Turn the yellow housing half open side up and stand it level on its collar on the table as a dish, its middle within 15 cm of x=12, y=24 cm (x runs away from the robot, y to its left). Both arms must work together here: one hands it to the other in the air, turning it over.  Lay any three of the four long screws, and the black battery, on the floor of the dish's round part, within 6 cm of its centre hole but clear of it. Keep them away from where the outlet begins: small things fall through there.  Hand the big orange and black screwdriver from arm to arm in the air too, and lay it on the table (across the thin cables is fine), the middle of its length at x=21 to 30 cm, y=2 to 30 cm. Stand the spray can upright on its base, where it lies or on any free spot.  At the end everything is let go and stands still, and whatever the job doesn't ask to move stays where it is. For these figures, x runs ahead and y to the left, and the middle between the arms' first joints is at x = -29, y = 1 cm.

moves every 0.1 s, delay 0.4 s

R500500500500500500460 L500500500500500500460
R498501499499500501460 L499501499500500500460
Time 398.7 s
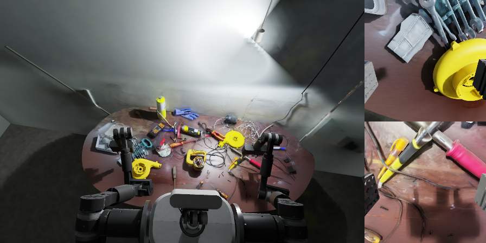C557 R623825391500600503600500495080e629807322 L406828396498600502600502498081e433805330

R498501498499500501468 L498501499500500500468
R499501499500500500487 L498501499500500500486
R499501499500500500494 L499501499500500500494
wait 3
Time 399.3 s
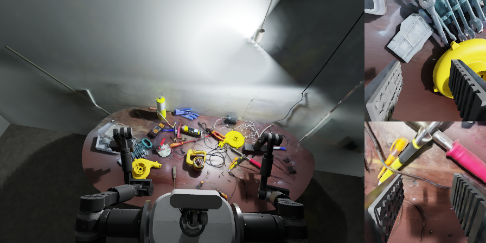C557 R623825391500600503600500495035e629807322 L406828396498600502600502498035e433805330

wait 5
L501499503500504501500e497500501
L505496509502515501500e488502501
L512492515503528502500e477504501
L517492517503539505500e467505502
L524495513502549506500e460505501
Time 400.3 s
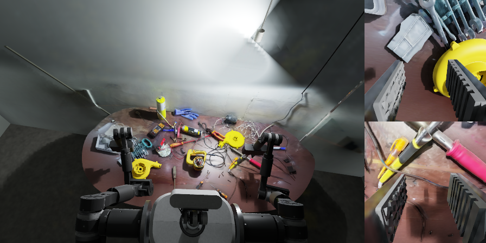C557 R623825391500600503600500495034e629807322 L406827396497600502600503496034e431806330

L529502503498554506500e456504500
L532509491495557507500e455502499
L530516479492556507500e456501498
L526522470490551506500e461499497
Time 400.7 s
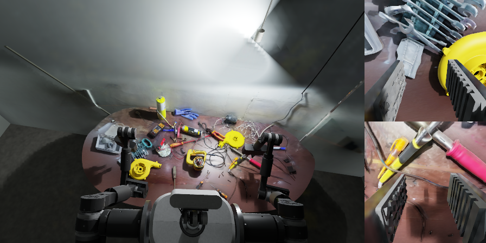C557 R623825391500600503600500495034e629807322 L416825403497600508581507442034e420807331

L517523467489543505500e467498497
L509519469490532504500e475498498
L504512480494519503500e485498498
L500505492498507501500e494499499
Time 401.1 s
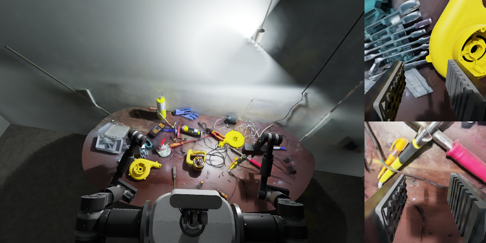C557 R623825391500600503600500495034e629807322 L430830395493600502510503401034e404808331

L499501498
hold
hold
hold
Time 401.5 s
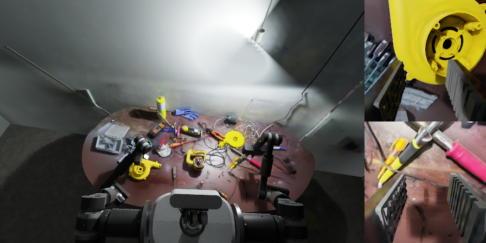C557 R623825391500600503600500495034e629807322 L433836386489599496478493403034e396808330

L501511501502500499500e501506490
L503532501509501498500e503520466
L501544497514502498500e503528446
L499536491510502499500e503523451
L499517491e502510477
L501505496
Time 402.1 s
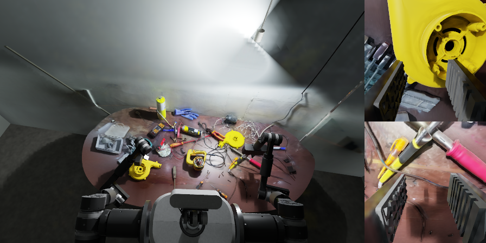C557 R623825391500600503600500495034e629807322 L433844388491599506477504403034e396811322

hold
hold
hold
hold
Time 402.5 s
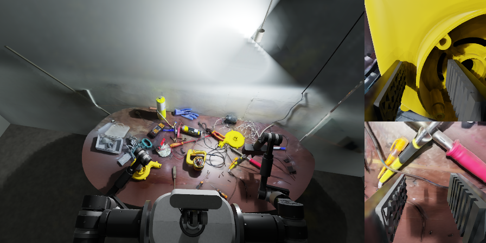C557 R623825391500600503600500495034e629807322 L432851385491599512475509404034e396817312

L500500500500500500467
L500500500500500500467
L500500500500500500484
hold
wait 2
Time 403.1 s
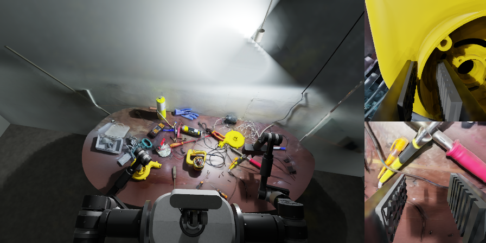C557 R623825391500600503600500495034e629807322 L433851385491599512476509403004e396817312

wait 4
L501494501499499500497e503498505
L502479502495499500497e511494520
L505460504492498501497e520487535
L507449505492498502497e524482543
L508449505493500501497e523481540
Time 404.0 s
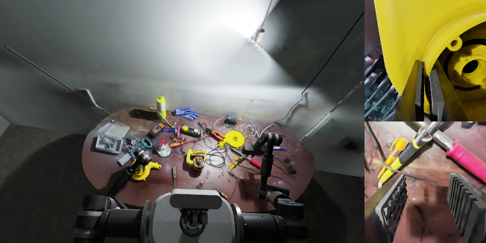C557 R623825391500600503600500495034e629807322 L432850385491599511476508403004e398816315

L506465505496500500497e516486526
L504484504e507494511
L501496502
hold
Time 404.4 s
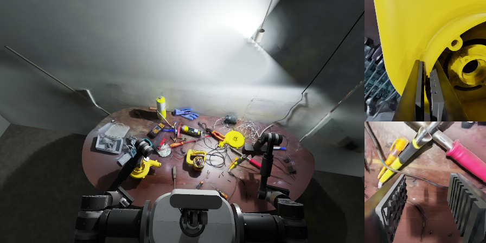C557 R623825391500600503600500495034e629807322 L434832385488599498477495403004e405811325

hold
hold
Le499500500
L501501500499498500497e498499502
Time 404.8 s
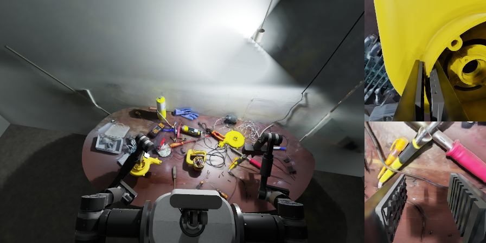C557 R623825391500600503600500495034e629807322 L435828386488599497477494403004e408808331

L503503501498496499497e496497504
L503504502496494498497e494495506
L504505501495491497497e493494508
L504505502494489497497e491492510
L504505501492487497497e489490512
L505504501491485497497e488489513
L505503500489483497497e487487514
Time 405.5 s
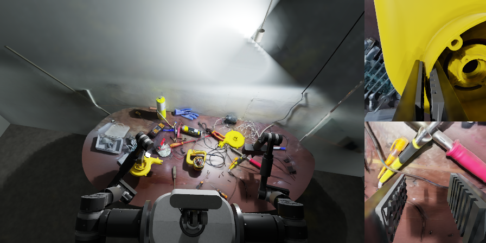C557 R623825391500600503600500495034e629807322 L437830386492599490486489402004e406807333

L505500499488481497497e486486514
L505497499487479497497e485485514
L505494499485478497497e485484515
L506489500484477497497e485483515
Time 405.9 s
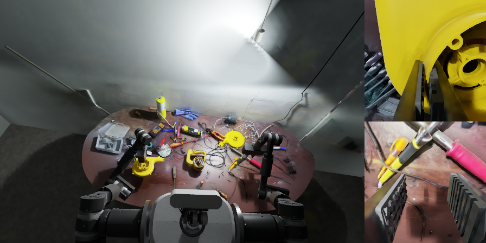C557 R623825391500600503600500495034e629807322 L440832385501597475507475403004e402803338

L506485501483477498497e485482514
L506481501482476498497e484481514
L507476503481476499497e484481513
L506472504480477499497e485480513
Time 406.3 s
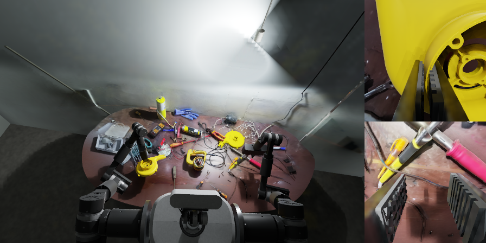C557 R623825391500600503600500495034e629807322 L444830384517589457535454418004e396796344

L506468506479477498497e485481512
L505466509479478498497e486482510
L504464511479480498497e486481510
L503463512480482498497e487482509
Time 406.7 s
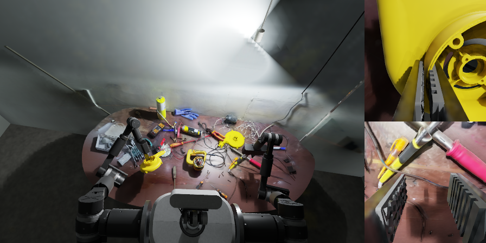C557 R623825391500600503600500495034e629807322 L448821384536573442557434452004e390789349

L501464512481484499497e488484507
L500464513483485498497e489485506
L499466513485487498497e490487505
L499471511486490498497e492488505
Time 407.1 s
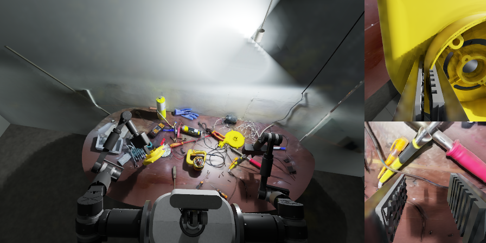C557 R623825391500600503600500495034e629807322 L451804387558550436564423498004e385781353

L498476510489493498497e494490504
L498482507492495499497e496493503
L499489504495497499497e497496501
L499496502e498498500
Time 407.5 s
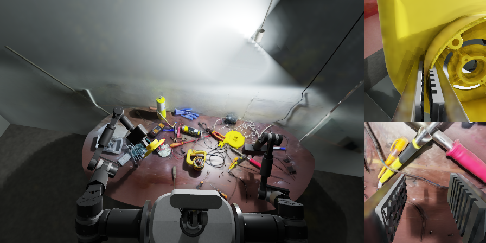C557 R623825391500600503600500495034e629807322 L452792392569536437561424524004e381777355

hold
hold
hold
hold
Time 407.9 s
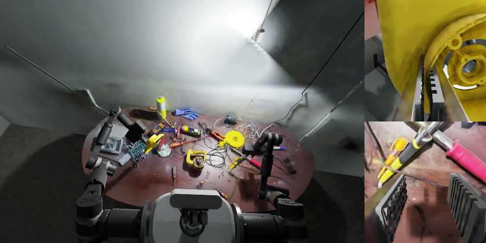C557 R623825391500600503600500495034e629807322 L451788394572530438559426532004e380775356

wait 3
R498500503501499500500e500499501
R494498510503496499500e499498503
R487495520507493498500e497497505
R479491530511489497500e497496506
R471487537514485496500e496494508
R463482543517482496500e496493510
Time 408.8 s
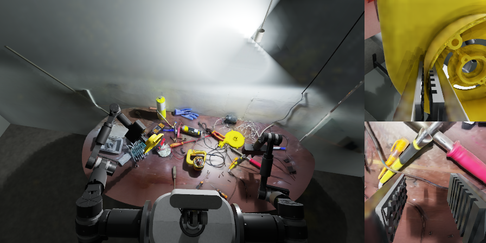C557 R622825392501600505600500498034e629807323 L451787394572530438559426533004e380775356

R453477546520479495500e495492511
R444471546522477495500e495490512
R432465544523475495500e495489514
R424461538524474494500e495487515
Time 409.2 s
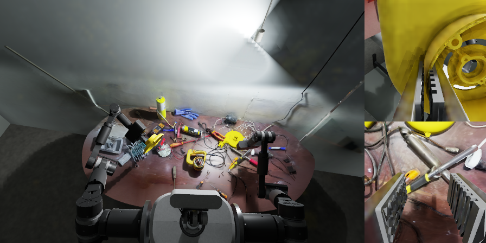C557 R611820409503596526598492518034e628804326 L451787394572530438559426533004e380775356

R414455531526472494500e495487515
R407452520527471495500e496486515
R405453506526471496500e497486514
R404454493526471496500e497485515
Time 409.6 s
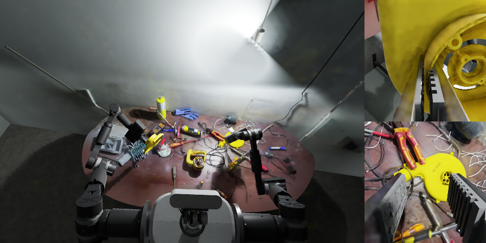C557 R584806429496581558584472546034e626800331 L451787394572530438559426533004e380775356

R403455481526471496500e497484515
R407460468525471497500e497484515
R415465458523473498500e498484514
R423472450521474498500e498484514
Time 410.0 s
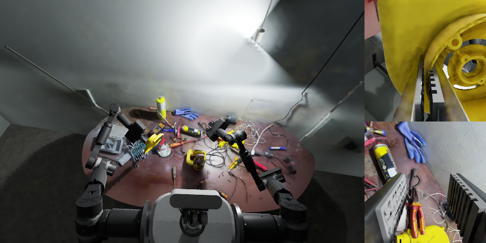C557 R544785434470554579557444560033e625795337 L451787394572530438559426533004e380775356

R432477446519476498500e498485512
R442483445517478499500e498486511
R453488447515480500500e499487510
R464493452512484500500e500489508
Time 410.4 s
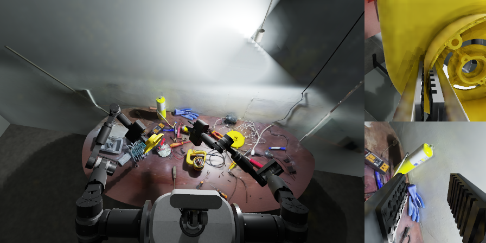C557 R506770419439528574529421554033e625788342 L451787394572530438559426533004e380775356

R474496460510487500500e499491507
R481497469507490500500e500493505
R490499483504495499500e499496503
R497500494e499498501
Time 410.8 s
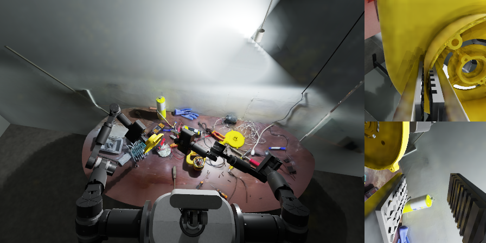C557 R483764395419512557514409540033e625783346 L451787394572530438559426533004e380775356

hold
hold
hold
hold
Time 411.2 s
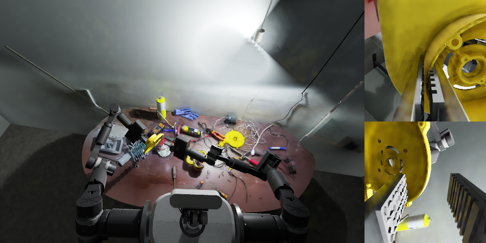C557 R479764389415510552510407536033e624781348 L451787394572530438559426533004e380775356

R487500507e487499502
R464502520501501499500e464495505
R460502520502502499500e459493506
R478500508e477496503
R493499500
hold
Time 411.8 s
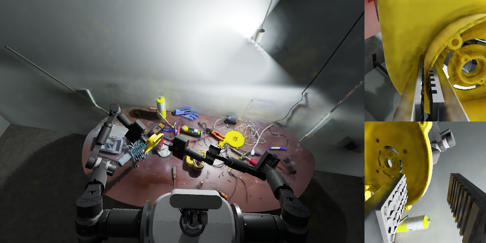C557 R473765394416511552510407535033e620781349 L451787394572530438559426533004e380775356

hold
hold
R500500500500500500467
R500500500500500500467
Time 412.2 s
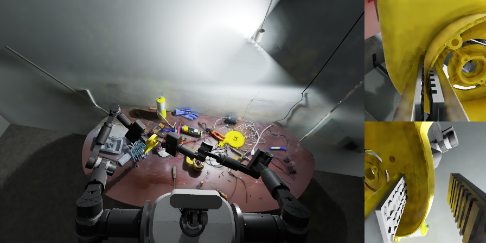C557 R467764396416510553510406534033e612779350 L451787394572530438559426533004e380775356

R500500500500500500483
R500500500500500499495
R500500500500500499495
R500499500500500500495
L500500500500500501529
